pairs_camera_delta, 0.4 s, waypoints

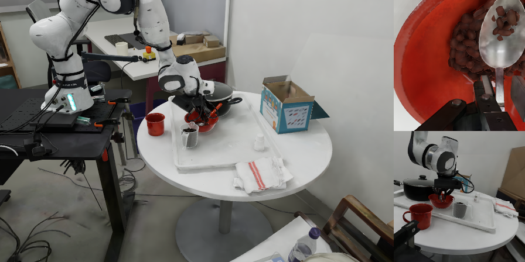R 38 -59 1460, 26 69 68, -60 -43 67, 23. Camera 767, 1 -85 -53

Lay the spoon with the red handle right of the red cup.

position x=+11 y=+3 z=+14 rotation rx=+0.8 ry=+0.6 rz=-1.4 grip=-1
